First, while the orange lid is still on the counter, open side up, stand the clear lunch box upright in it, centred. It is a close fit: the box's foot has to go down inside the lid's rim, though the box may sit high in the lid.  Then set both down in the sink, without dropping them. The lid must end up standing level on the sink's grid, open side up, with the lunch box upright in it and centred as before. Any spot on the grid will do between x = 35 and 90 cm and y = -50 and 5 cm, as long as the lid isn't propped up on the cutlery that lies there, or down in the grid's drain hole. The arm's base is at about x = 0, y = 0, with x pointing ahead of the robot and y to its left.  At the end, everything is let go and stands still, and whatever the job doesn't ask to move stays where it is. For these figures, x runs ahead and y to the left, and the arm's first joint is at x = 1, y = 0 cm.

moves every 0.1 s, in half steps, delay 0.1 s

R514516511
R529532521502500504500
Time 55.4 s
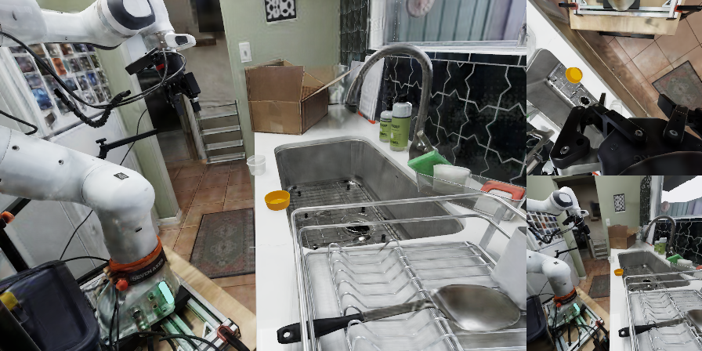C525 R440538450517598492425518564088e374488351

R548550532503500505500
R560562539504500507500
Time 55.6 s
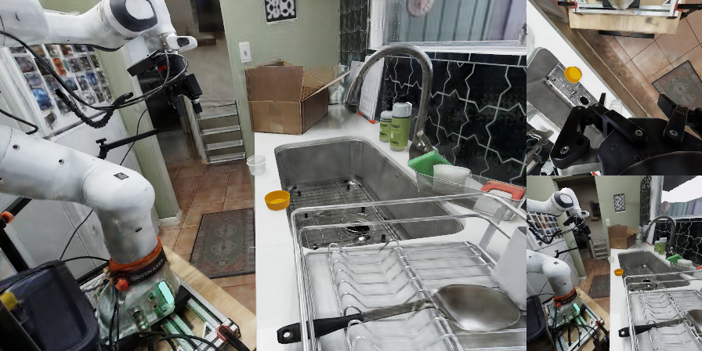C525 R442540452516598493425517564088e375487352

R566564541502500508500
R570566541502498508500
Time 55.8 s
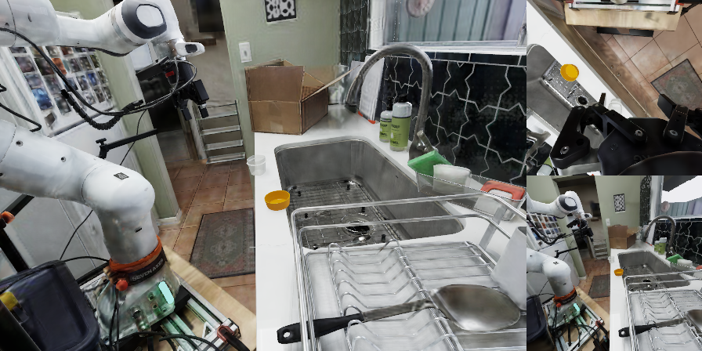C525 R446545455514599494425515565088e377485355

R571564542502498508500
R573564542504498507500
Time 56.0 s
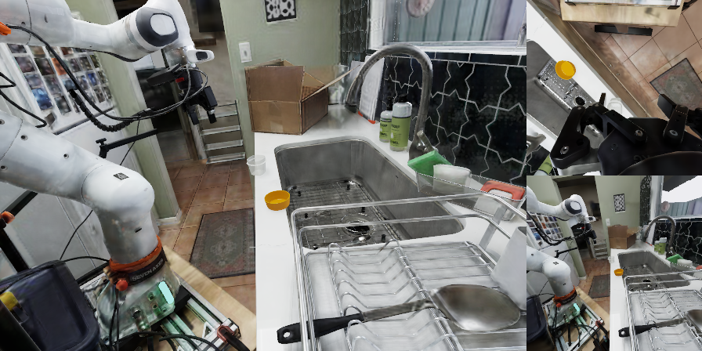C525 R450550458512599494425513565088e380482359

R573564542504498507500
R573564542504498507500
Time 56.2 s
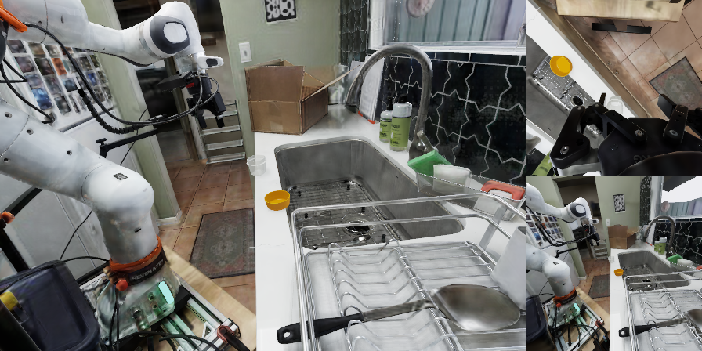C525 R456557461510599495425510565088e385479364

R571564542504498507500
R572564544504498507500
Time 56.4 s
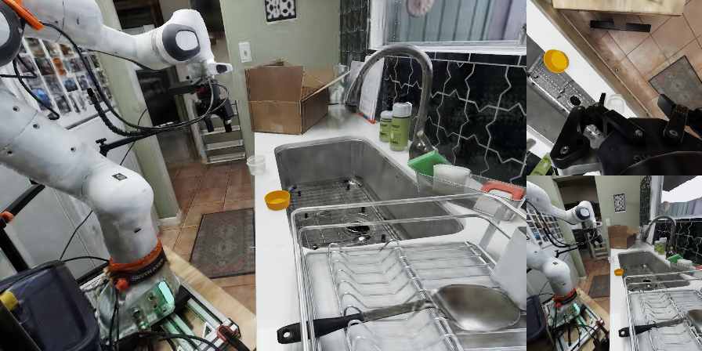C525 R459560463508600496425509565088e388478367

R573562546504498507500
R572560549504498507500
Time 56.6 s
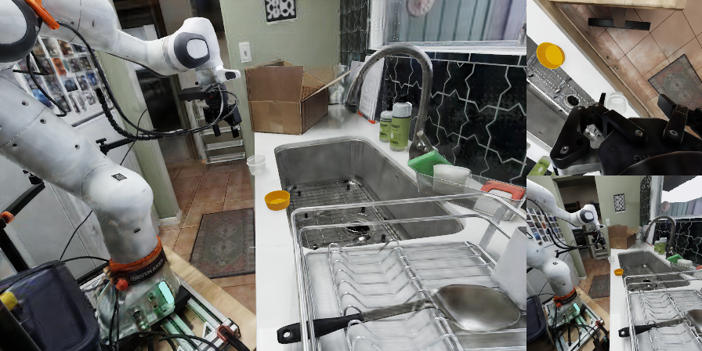C525 R465567467507600497424507565088e393476373

R572556549504498507500
R567550547504498507500
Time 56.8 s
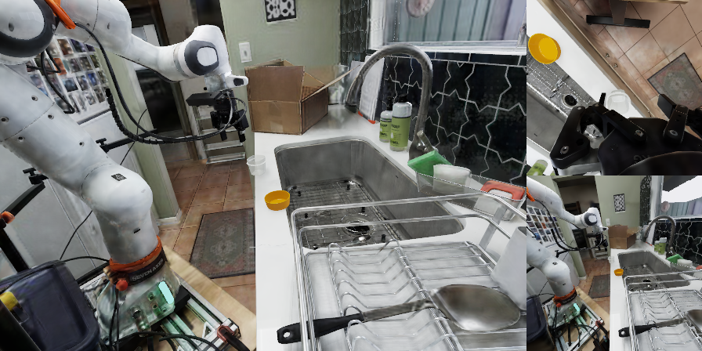C525 R469572470505600497424506565088e397475377

R561542541504498507500
R552534536504498507500
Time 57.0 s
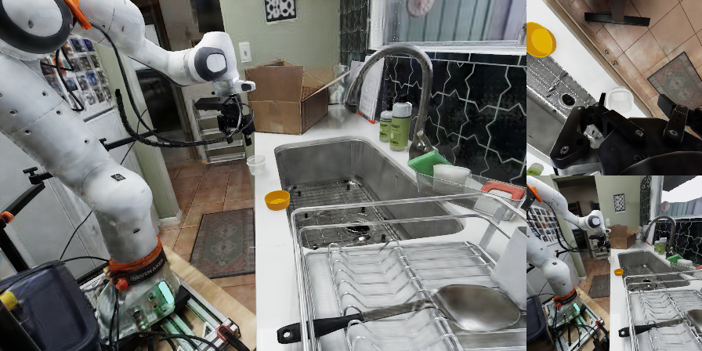C525 R473576472504600498424504565088e401475382

R542522530503498505500
R534516527505498504500
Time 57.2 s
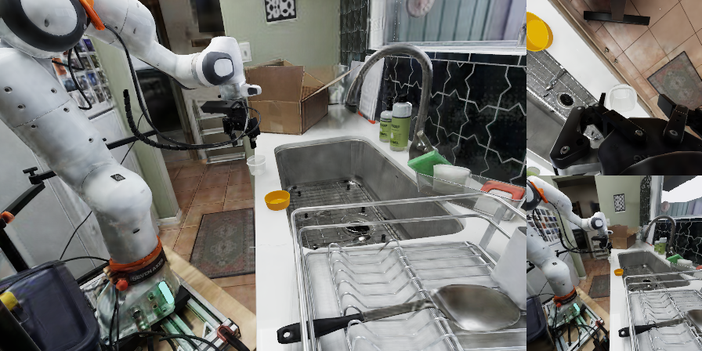C525 R475578473503600498424504565088e404475384

R531510525505498504500
R527508522505498504500
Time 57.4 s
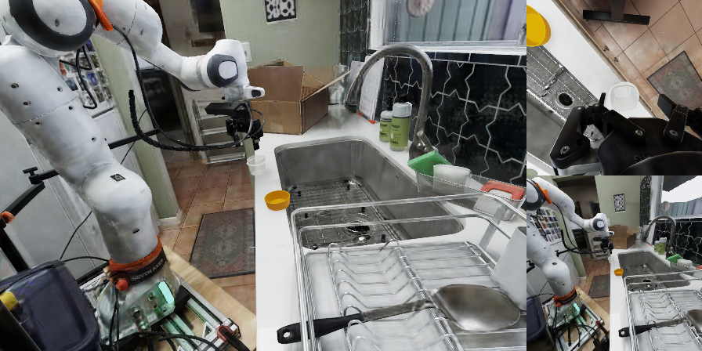C525 R476579474502600498424503565088e406475386

R526506520
R523506520505498504500
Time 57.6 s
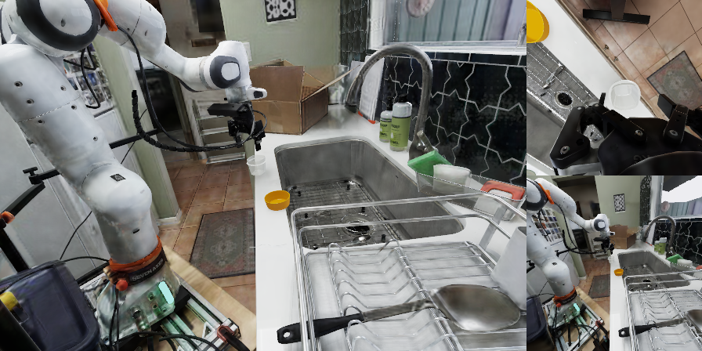C525 R478581475502600498424503565088e407475387

R523508520505498504500
R522508520505498504500
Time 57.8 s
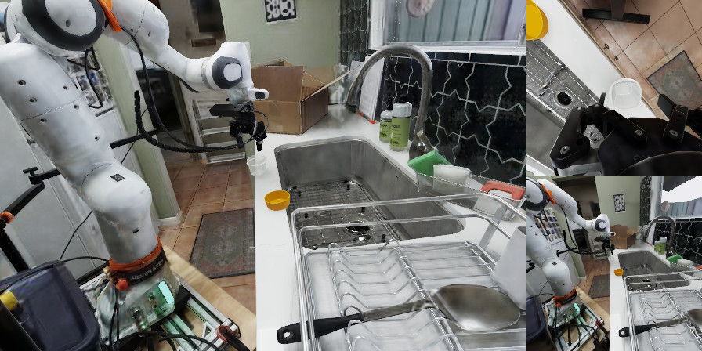C525 R478581476501600498424503564088e408475388

R520504517
R516500514
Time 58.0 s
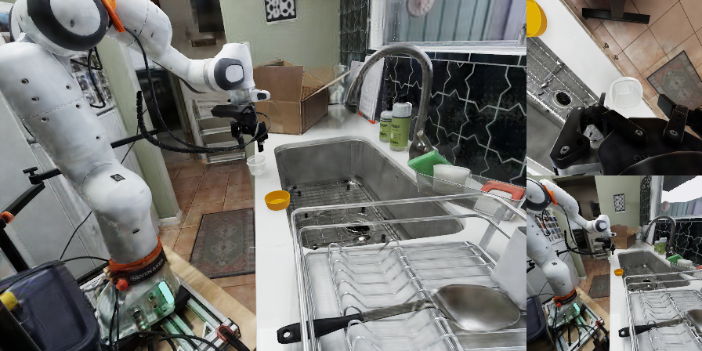C525 R479582476501600498423502564088e409475389

R513496512
R510494511
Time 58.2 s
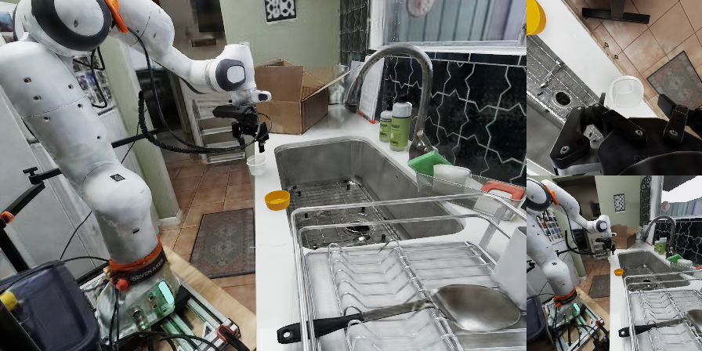C525 R480583477501600497423502564088e410475390

R509492509
R508494507
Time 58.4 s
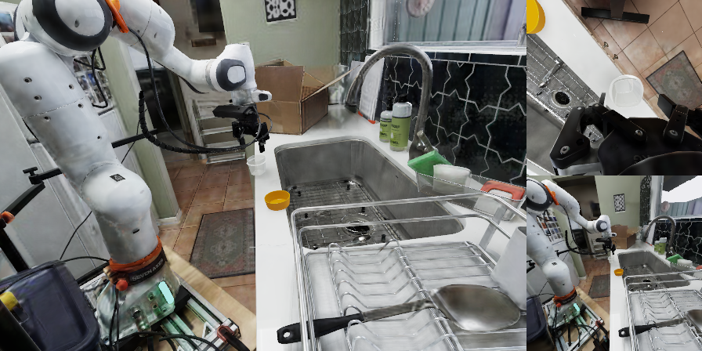C525 R480582477500600499423501564088e410475390

R506496504
hold
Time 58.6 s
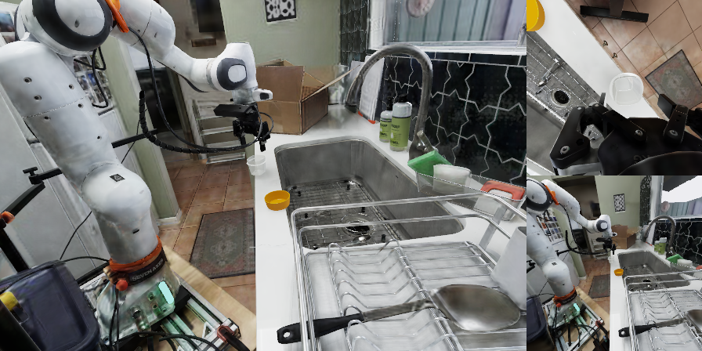C525 R481582478500600500423500564088e410475390

hold
hold
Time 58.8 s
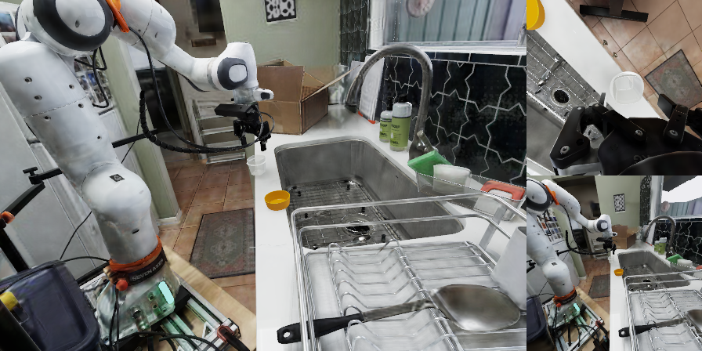C525 R481582478500600500423500564088e410475390

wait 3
R500514500
R503528501
R504542500
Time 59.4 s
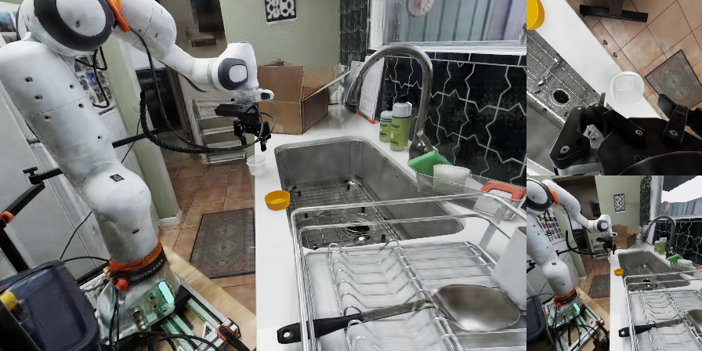C525 R481582478500600500423500564088e411475391

R504552498
R502542495
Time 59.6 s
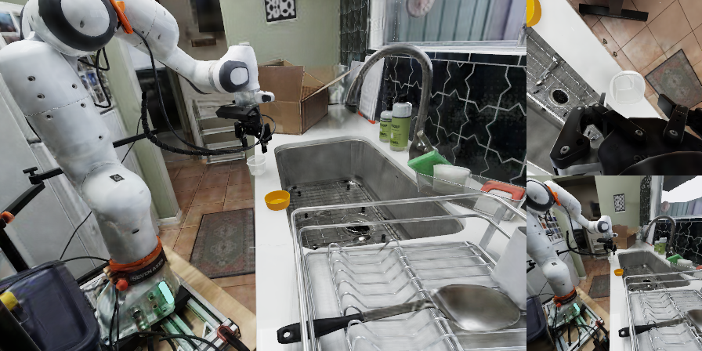C525 R482586479499600500423500564088e412476392

R499538494
R498532492
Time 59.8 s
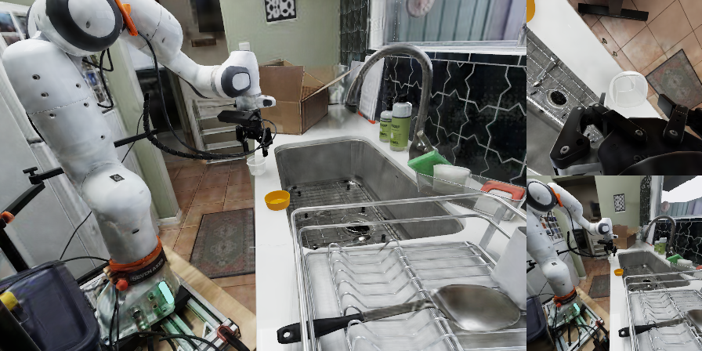C525 R482589479499600500423499564088e414476394

R498528492
R497522490
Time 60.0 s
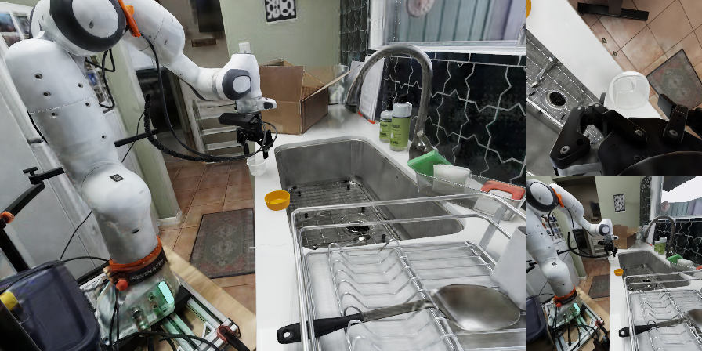C525 R482590479499600500423499564088e414476394

R497522490
R497520490
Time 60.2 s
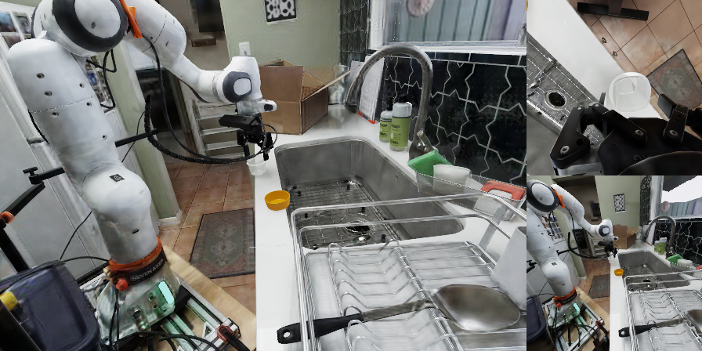C525 R482592479499600500423499564088e415476394

R497522490
R497524490
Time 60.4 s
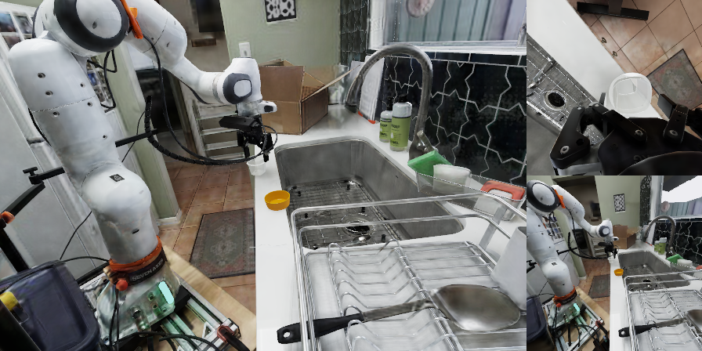C525 R482593479499600500423499564088e415476395

R497522490
R497516490
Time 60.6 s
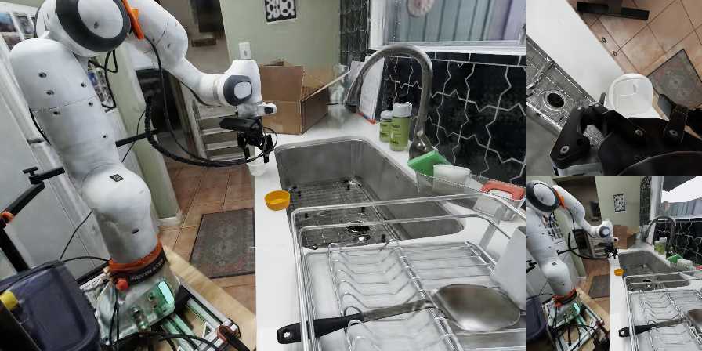C525 R482594479499600500423499564088e415476395

R497510490
R497506490
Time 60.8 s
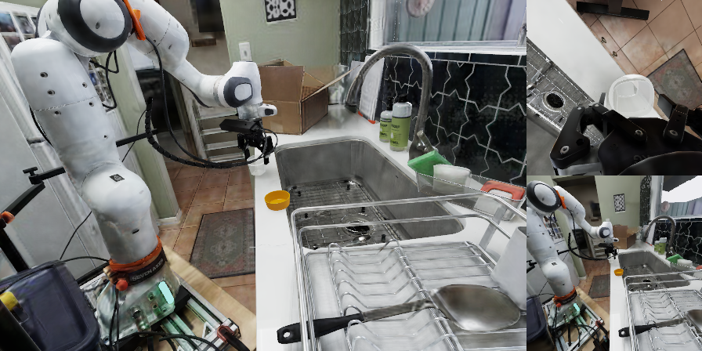C525 R482595479499600500423499564088e416476396

R497504490
R497504490
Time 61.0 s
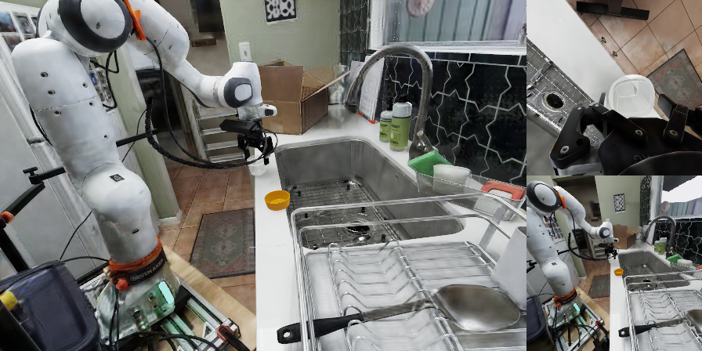C525 R482595479499600500423499564088e416477396

R498502492
R499498494
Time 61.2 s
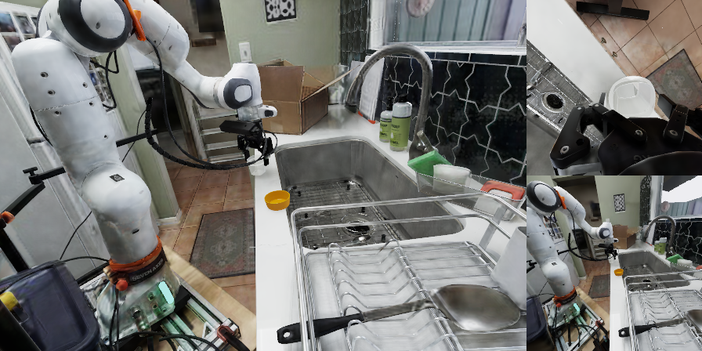C525 R482596478499600500423499564088e416477396

R500496496
R500494496
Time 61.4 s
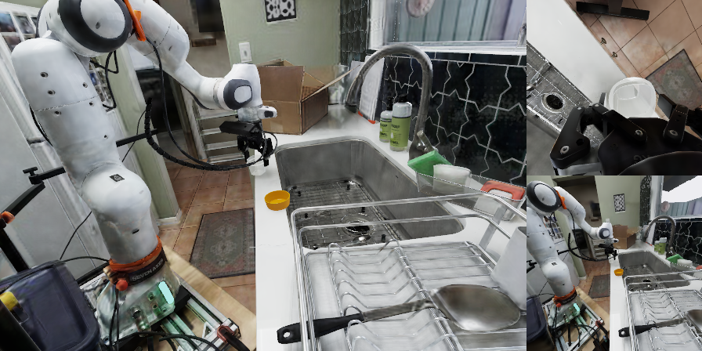C525 R481596478499600500423499564088e416476395

R500494496
R501496497
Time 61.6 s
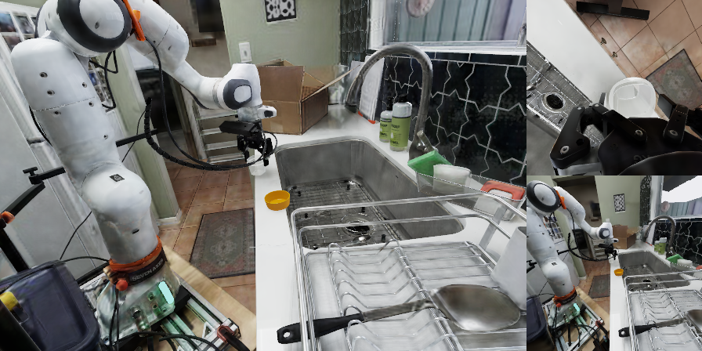C525 R481596478499600500423499564088e415476395

hold
hold
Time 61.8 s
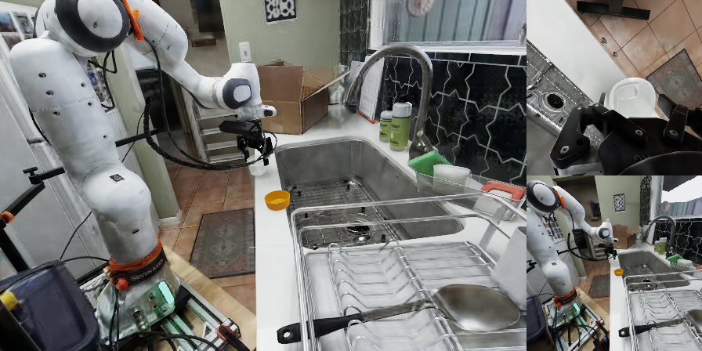C525 R482595478500600500423500564088e415476395

hold
hold
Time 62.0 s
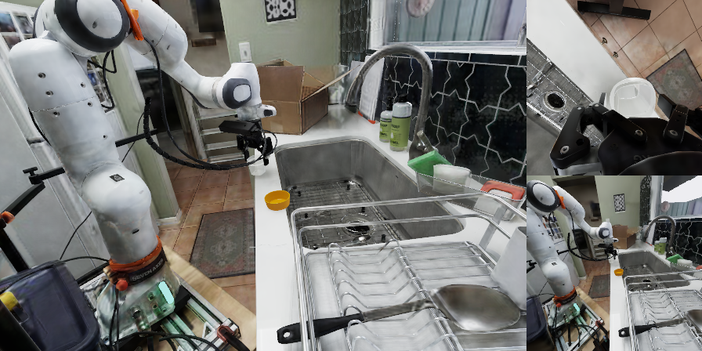C525 R482595478500600500423500564088e415476395

R500502500500502500460
R500502500500502500460
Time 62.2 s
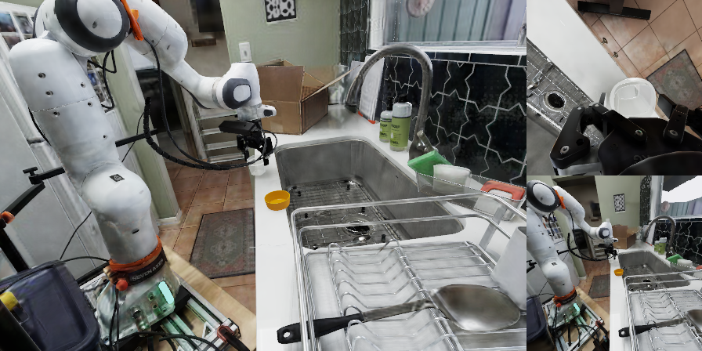C525 R482596478500600500423500564080e415476395

R500502500500502500460
R501500502500502500466
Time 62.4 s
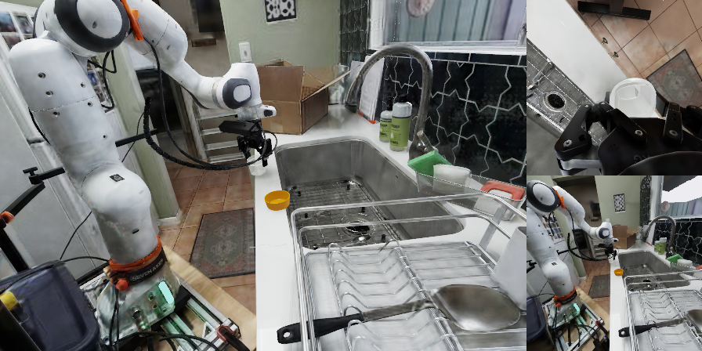C525 R482596477500600500423500564073e415476395

R501502502500502500468
R501502502500502500468
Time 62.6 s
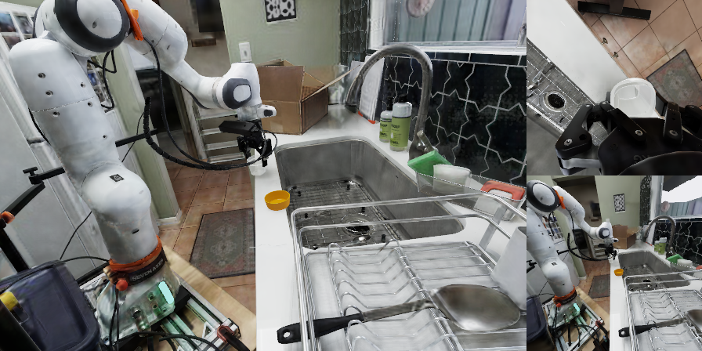C525 R482596477500600500423500564073e415476395

R501502502500502500468
R501502502
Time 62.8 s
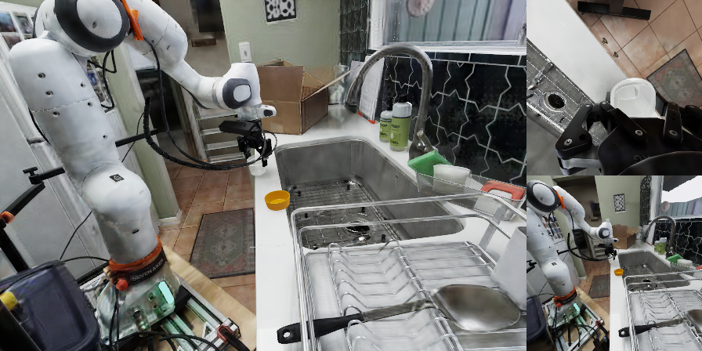C525 R482596477500600500423500564073e415476395

hold
hold
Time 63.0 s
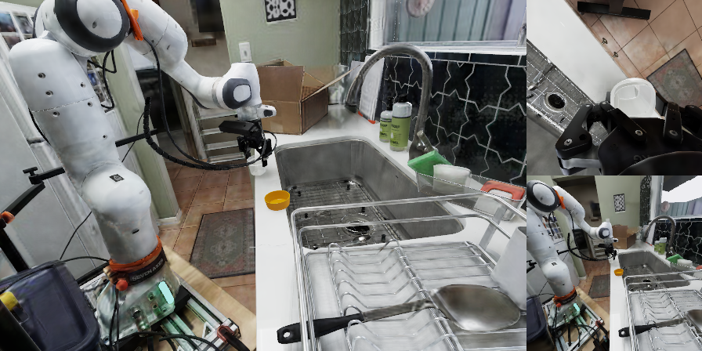C525 R482596477500600500424500564073e415476395

hold
R500474500
R502448499
R509420469
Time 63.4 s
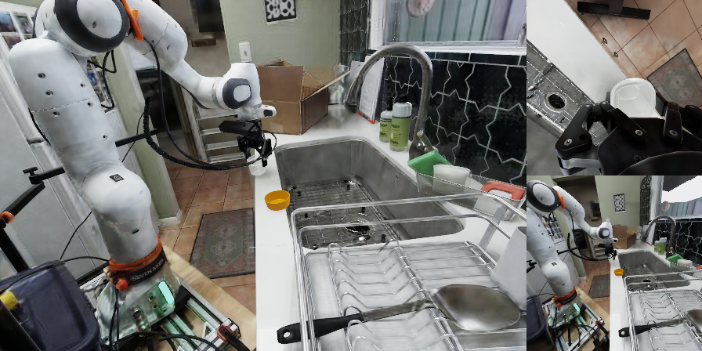C525 R482595478500600500424500565073e414476394

R515396436
R518414408
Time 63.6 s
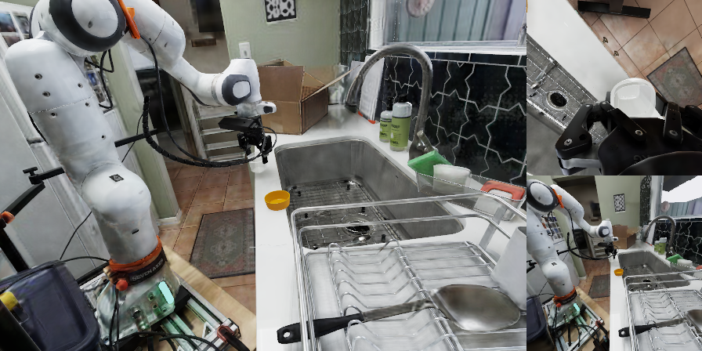C525 R483590476501600500425500566073e412476392

R520440393500496504490
R517470388500494504490
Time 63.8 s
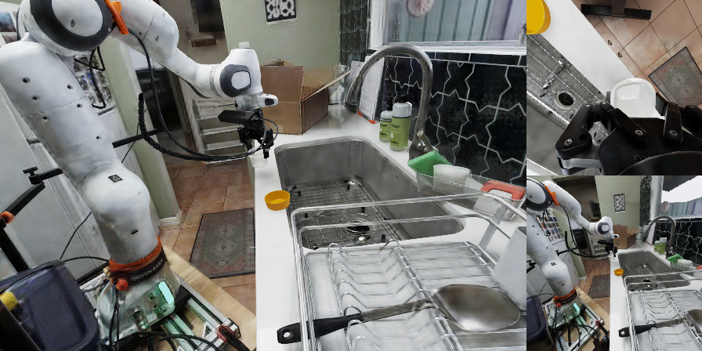C525 R486583469501600500425501566073e409475388

R505490412501494506490
R501498414501494506490
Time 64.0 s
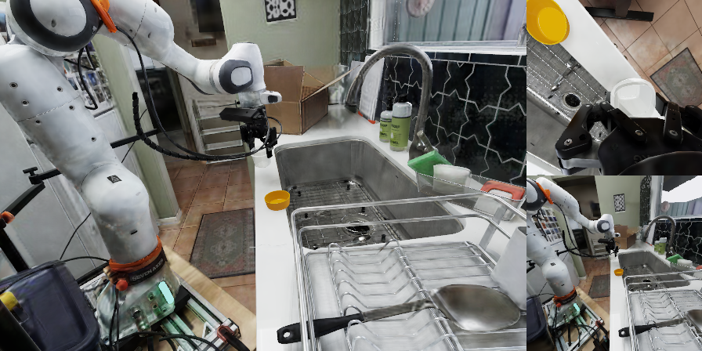C525 R488583462501600500425500566073e407475385

R503498413501494506490
R507498404501494506490
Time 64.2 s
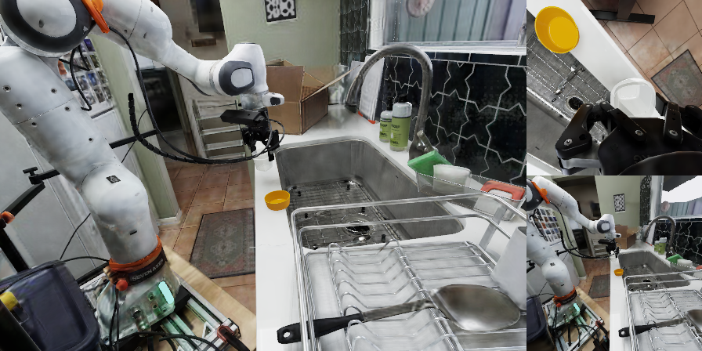C525 R490584455500600500425500566073e405475382

R504494419500494504490
R505494417502492504490
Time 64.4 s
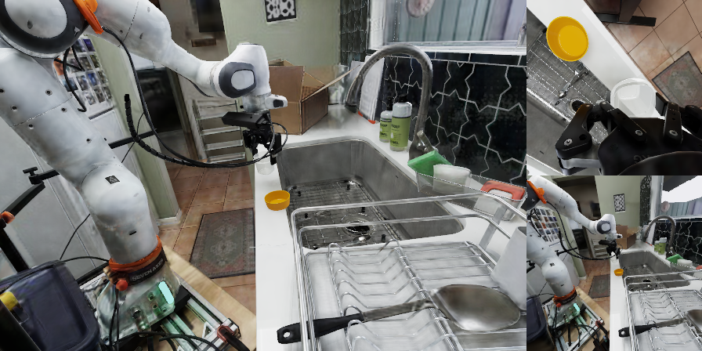C525 R491584450499600500426499567073e404475381

R504492415502492504490
R507494404503492505490
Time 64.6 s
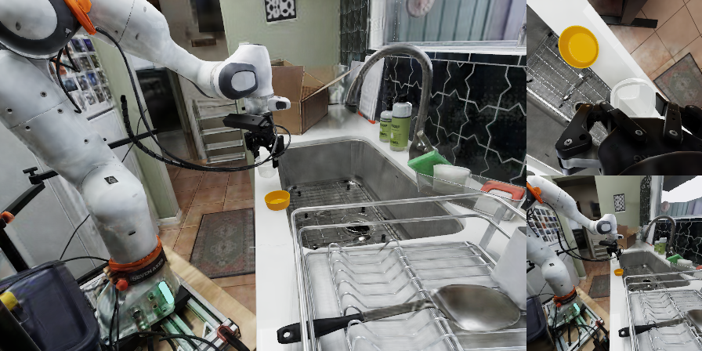C525 R493584443499600500425499566073e402475379

R505492421502494504490
R506494419503494505490
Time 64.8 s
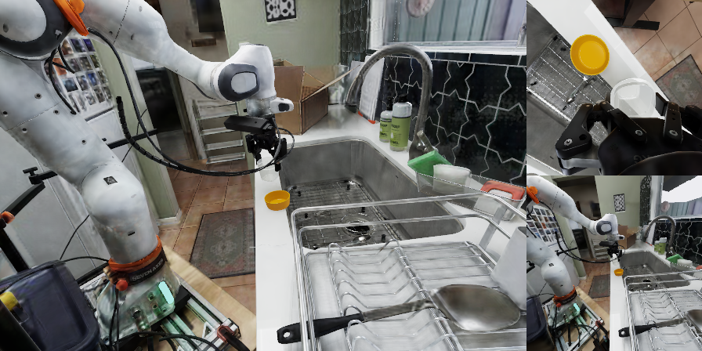C525 R494585437499600501425499566073e401475377

R504494424502494504490
R504494424501494506490
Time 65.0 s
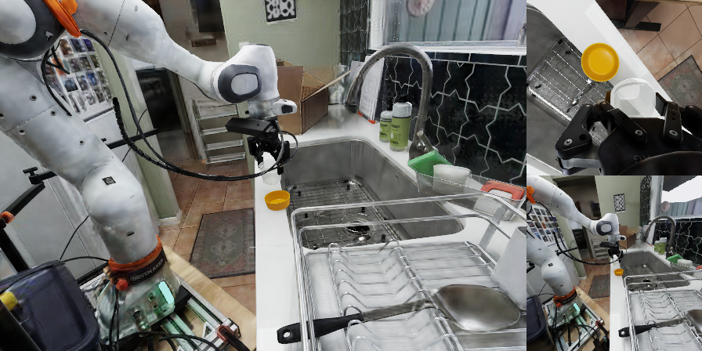C525 R495585434499600501425499566073e400475376

R502494429501494506490
R497492445503492505490
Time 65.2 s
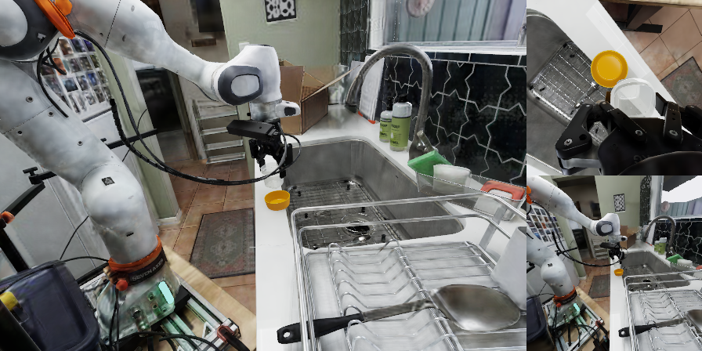C525 R496585428498600501426498567073e400475375

R495492455502492504490
R494492462502492504490
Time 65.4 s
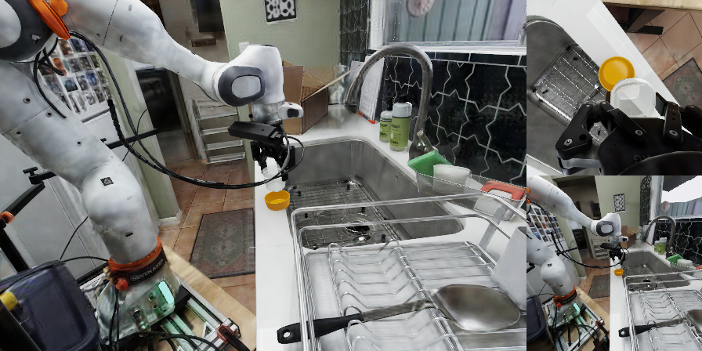C525 R497585425498600501425498566073e399475374

R494492467502494504490
R494492470502494504490
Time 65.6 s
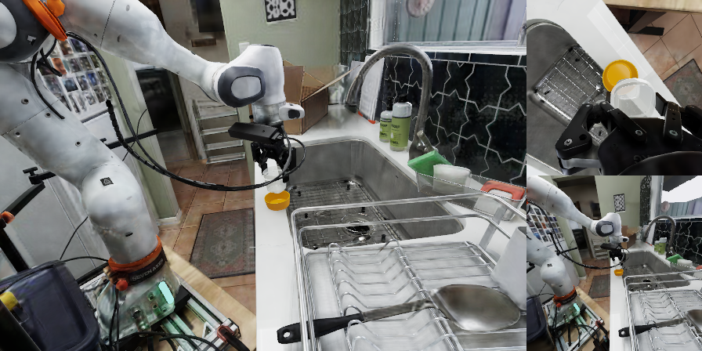C525 R498585423498600501425498566073e399475374

R494492471502494504490
R493492472502494504490
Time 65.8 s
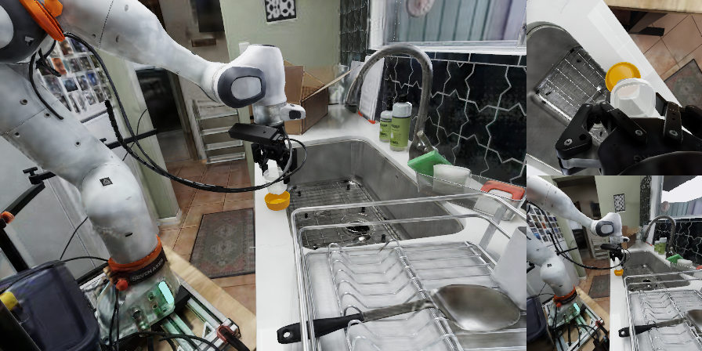C525 R498585421498600501425498566073e398475374

R493492472503494505490
R492492475503494505490
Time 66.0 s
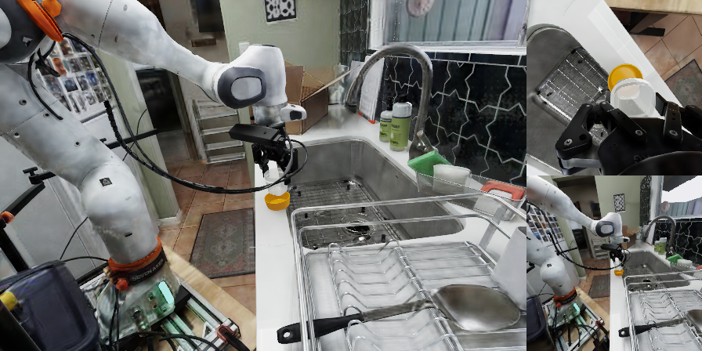C525 R498585420498600501425498566073e398475373

R491492482503494505490
R491492487502494504490
